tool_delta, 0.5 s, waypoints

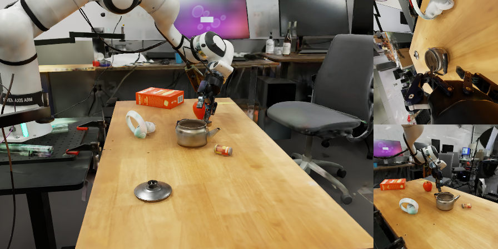R 56 353 1144, -32 62 -72, 32 78 54, 71. Camera 435, 0 33 95, 100 0 0

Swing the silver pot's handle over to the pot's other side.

R500493553499499499499
